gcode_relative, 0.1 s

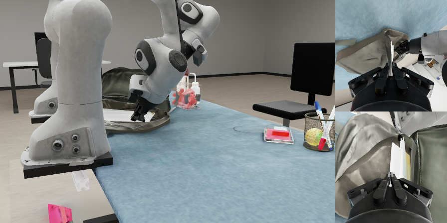R 217 12 31, -22 71 -67, 30 70 65, 1. L 336 46 172, -68 2 -73, -46 -79 40, 6. Camera -79 -1042 298, 37 90 -22, 93 -38 0

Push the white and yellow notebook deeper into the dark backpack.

T1 G91 G1 X0.7 Y1.6 Z-0.2 A-0.1 B-0.6 C-0.1 S0.0
T2 G91 G1 X-0.1 Y-0.3 Z0.4 A0.0 B0.0 C0.0 S0.0
